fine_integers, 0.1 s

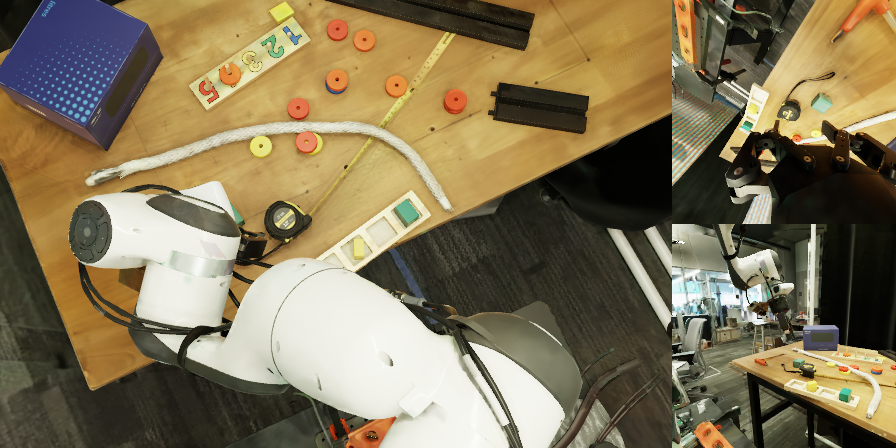R 475 154 128, 5 -39 -92, 76 61 -22, 71. Camera 178 119 1277, 21 -9 -97, -39 -92 0
47515,15395,12820,11974,26279,-5104,7148

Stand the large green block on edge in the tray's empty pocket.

49721,17755,10761,13394,24508,-5533,7185
